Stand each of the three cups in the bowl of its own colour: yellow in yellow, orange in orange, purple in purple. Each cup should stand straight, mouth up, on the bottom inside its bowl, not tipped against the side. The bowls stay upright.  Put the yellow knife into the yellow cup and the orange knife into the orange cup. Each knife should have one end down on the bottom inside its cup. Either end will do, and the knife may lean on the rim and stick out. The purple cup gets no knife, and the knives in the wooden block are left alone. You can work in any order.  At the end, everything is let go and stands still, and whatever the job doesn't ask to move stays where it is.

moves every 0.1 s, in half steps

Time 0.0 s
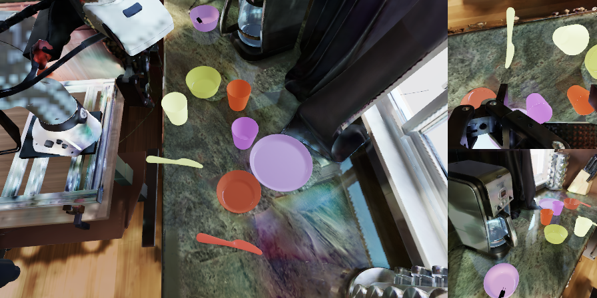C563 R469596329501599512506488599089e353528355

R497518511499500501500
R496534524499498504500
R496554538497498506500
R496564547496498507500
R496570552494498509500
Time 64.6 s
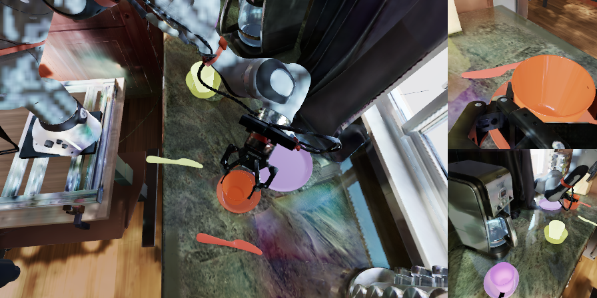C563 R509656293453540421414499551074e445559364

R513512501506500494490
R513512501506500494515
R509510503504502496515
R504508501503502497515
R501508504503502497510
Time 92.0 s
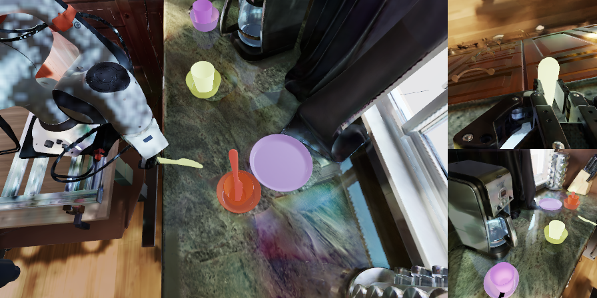C563 R453672325500600499511501599020e375524353

hold
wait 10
R501496499
R501488499
R501476499
R501462499
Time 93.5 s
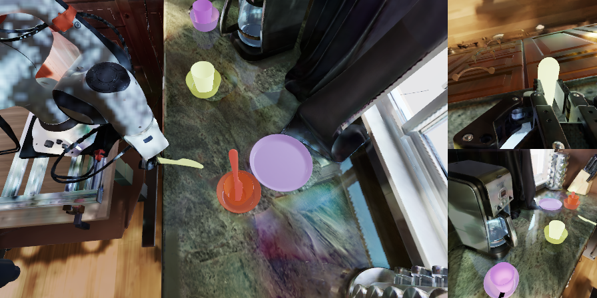C563 R453672324500600499511501599020e375524353

R504448516
R506436534
R510424555501506507490
R513418572502512513490
R515416579503518520490
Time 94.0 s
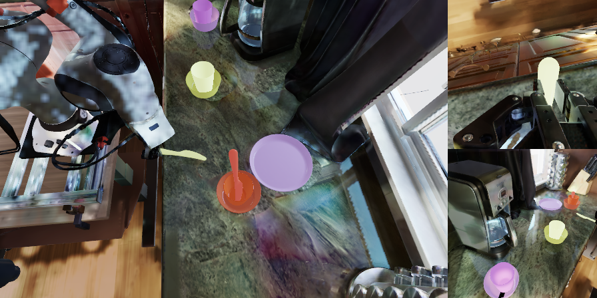C563 R456664330495600500512500599020e370524355

R516418580503522523490
R515422579504524527490
R515426576504526530490
R515428576507528532490
R517430573507528535490
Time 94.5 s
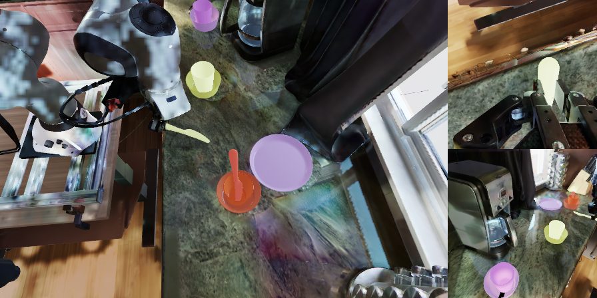C563 R460652345481598507525498597020e371524356

R517432573507528538490
R519434572509528540490
R520434573509530540490
R520434573512530540490
R520432573512530540490
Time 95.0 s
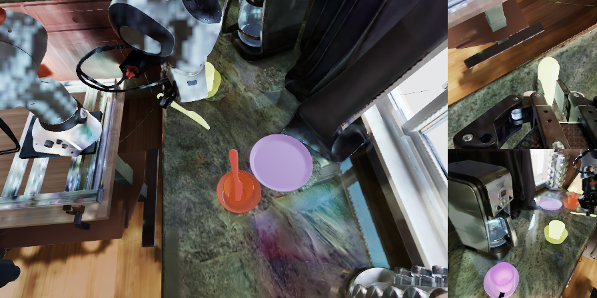C563 R464642359463591519541497591020e383524356

R520430573513530541490
R522428575514530539490
R522426575517530539490
R522424575517528539490
R520424573519528538490
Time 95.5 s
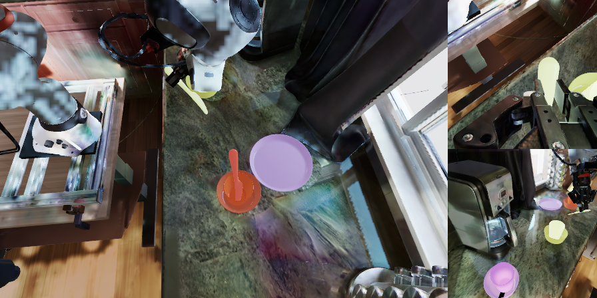C563 R468632373450578538557497582020e396526357

R520422573517528537490
R519420572519528535490
R517418571520526534490
R517418568520526534490
R517418568521524532490
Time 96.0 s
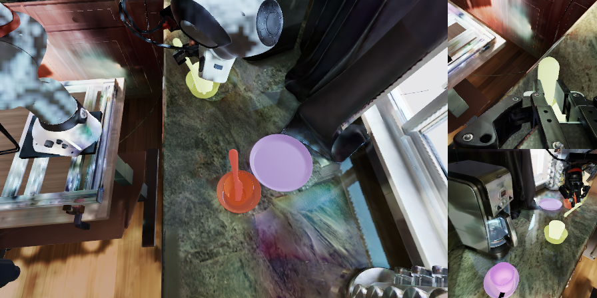C563 R473623386445563555569497572020e404528357

R516418566521524530490
R515424559519520527490
R510430552516518524490
R506438542513514521490
R502446533509510517490
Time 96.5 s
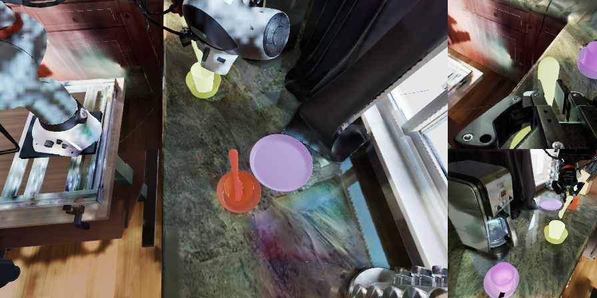C563 R478614399447547571579497561020e409530357

R496460527507506516490
R495468523506506514490
R492474523506504514490
R492478523504504513490
R490480521504504513490
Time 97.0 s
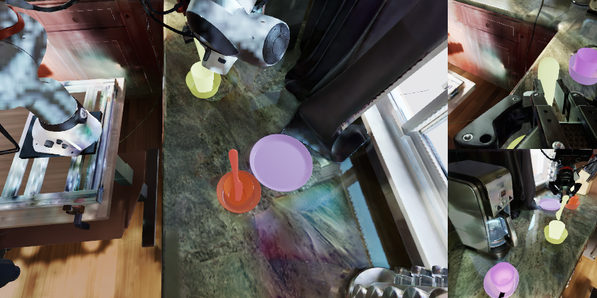C563 R480614403448542575582498558020e411530358

R490480521506504511490
R490478521506504511490
R487476516503502508490
R485476513500500508490
R483474509499500507490
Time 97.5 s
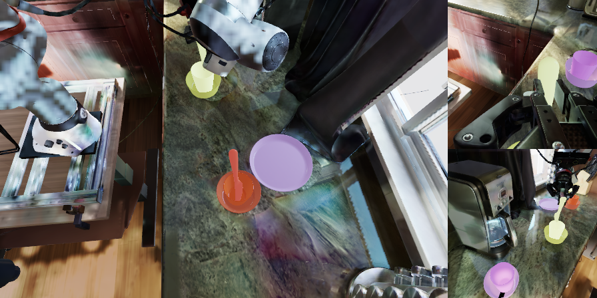C563 R481615405449539577583498556020e413531358

R484472507499500507490
R484472507499500507490
R484472507499500507490
R484472504
R487474502
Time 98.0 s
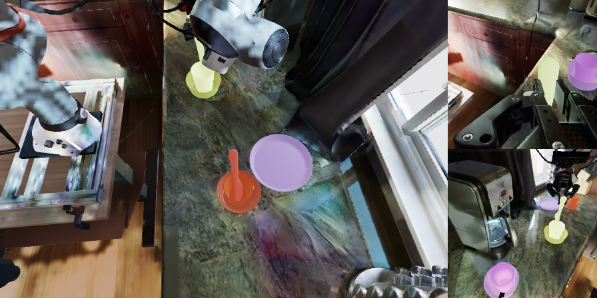C563 R480614406447537576582500557020e412531358

R491480497
R494488494
R497496494
R497504497
R497506500
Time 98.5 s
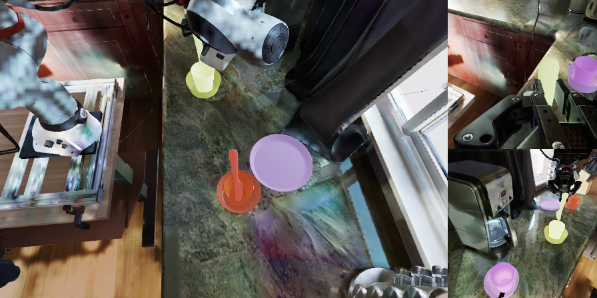C563 R479611406448537577583501556020e410530358

R496506501
R499506501
R500504500
R501504499
R501504499
R501504499
R501504499
R501504499
R503532497
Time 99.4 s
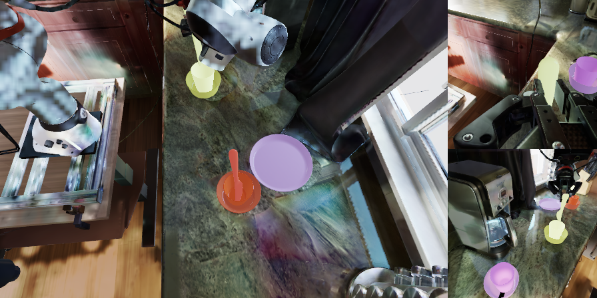C563 R478611406447537577583501556020e411531358

R503560497
R506586494
R506602494
R507606493
R507606493
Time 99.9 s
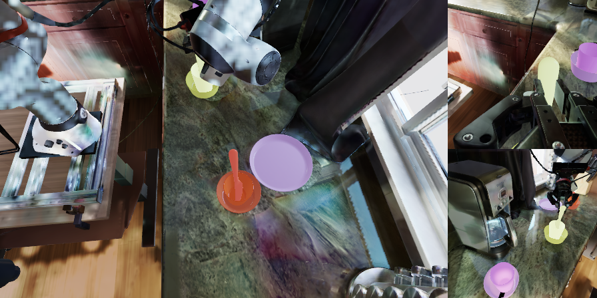C563 R479625405448537577583501555020e416533358

R507594493
R507582493
R506558494
R507540496
R506524497
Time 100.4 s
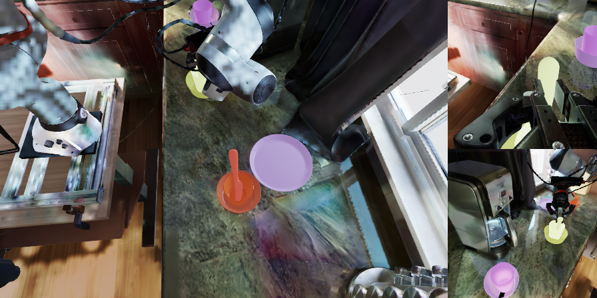C563 R479637405448536578583501555020e423537358

R506514497
R507510499
R507508499
R507508499499498496526
R506508497497498497526
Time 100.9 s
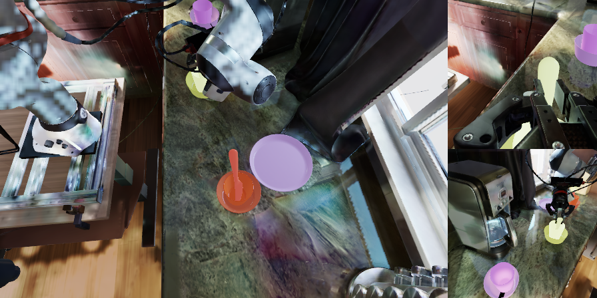C563 R479638405448537578583500555021e423537358

R503506497499498499526
R503504497499498499525
R501504499500498500516
R500504500500498500507
hold
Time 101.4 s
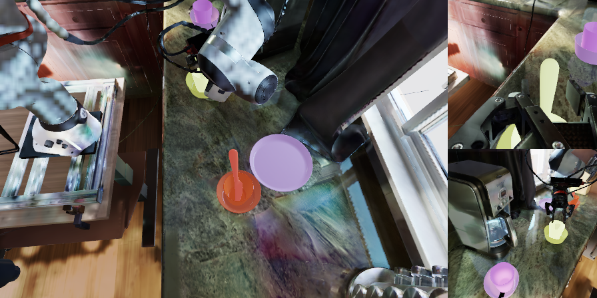C563 R480639404448537577583500556047e424537358

hold
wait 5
R506492489
R514486477
R524478462
R531472449
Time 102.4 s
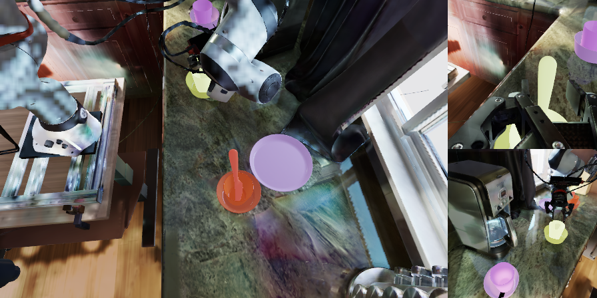C563 R482638402448539576582499557047e424538358

R535460442501502504540
R536450440501502504540
R528434455500502506540
R518422467500500506531
R510414482500500506522
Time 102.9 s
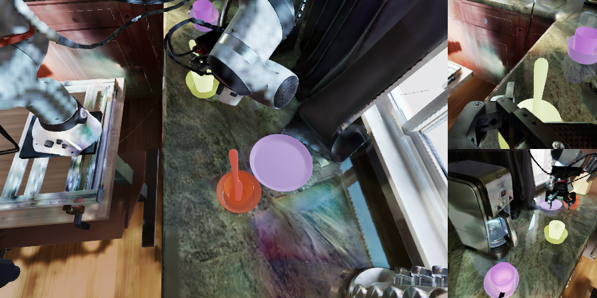C563 R487628394448538577582498557080e425538355

R501408490499500504514
R497430494499502504505
R494452494
R493472493499504504500
R491484494500504506500
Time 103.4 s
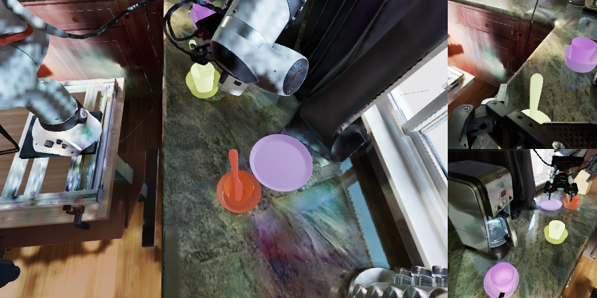C563 R488620394447538576582499557089e422537355

R491486494500504506500
R491488494
R494490497
R497492500
R497496503
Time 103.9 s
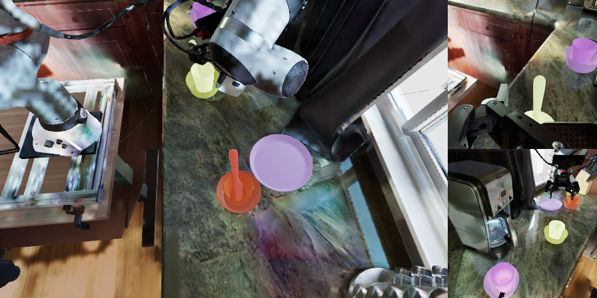C563 R488618392447537577583501556089e422536355

R496498504
R499500504
hold
R503502503
R503502503
R503502503
R503500503
R503500503
R503500503
R503500503
R503500503
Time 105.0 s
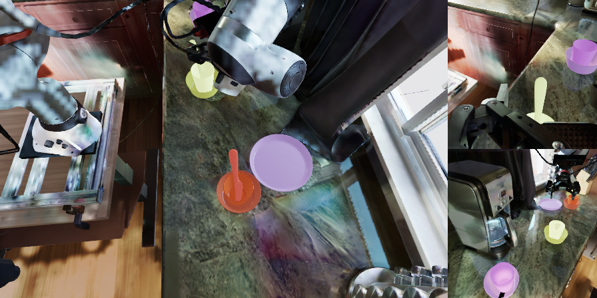C563 R487618393448537577583501556089e421536355

R504502501
hold
hold
hold
hold
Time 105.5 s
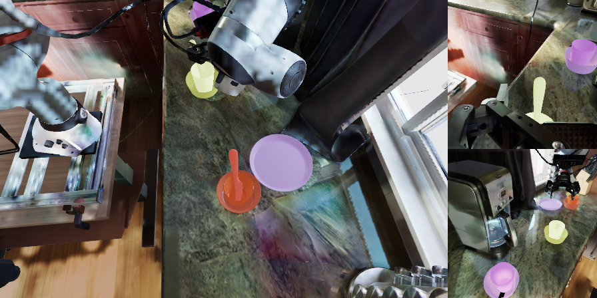C563 R487618393448537577583500556089e421536355

hold
hold
hold
